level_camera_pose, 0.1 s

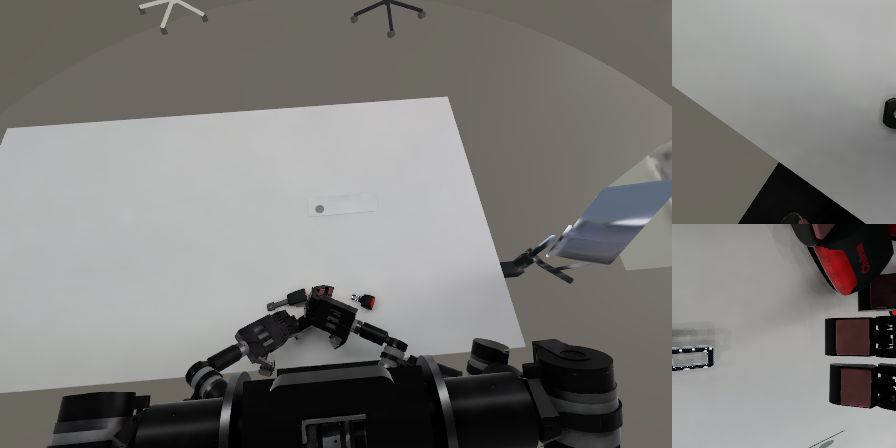R -63 1412 295, -64 76 -13, -34 -12 93, 36, tips -28 91 161, -20 146 173, -39 146 130, -37 166 105. L -249 1360 124, 62 61 -49, 9 -67 -74, 117, tips -34 -92 163, 50 -217 211, 53 -238 181, 47 -262 153. Camera 1438, -2 91 42, 100 2 0
R484853324436576487466488593036t500500500i500500500m500500500r500500500 L438840281562561451509433426117t500500500i500500500m500500500r500500500

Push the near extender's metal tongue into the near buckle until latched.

R485853324436576487466488593053i493503503m507521518r508521516 L437835280562561451509433426117i499500500m499498502
